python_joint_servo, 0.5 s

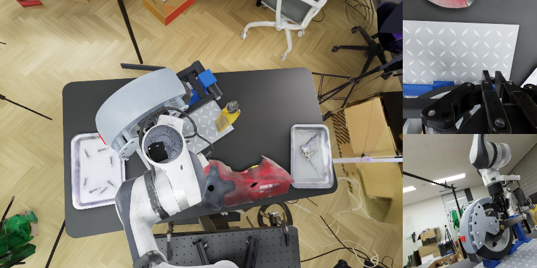R joints 23 8 -6 -130 4 141 -13, 517 161 227, 4 1 -100, -46 89 -1, 13. Camera 461 135 904, 15 -15 -98, -13 -98 13
arm.servo_j([0.402, 0.145, -0.104, -2.277, 0.064, 2.464, -0.233])
arm.gripper.move(0.013)

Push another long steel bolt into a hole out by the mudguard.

arm.servo_j([0.398, 0.208, -0.106, -2.189, 0.079, 2.416, -0.235])
arm.gripper.move(0.000)
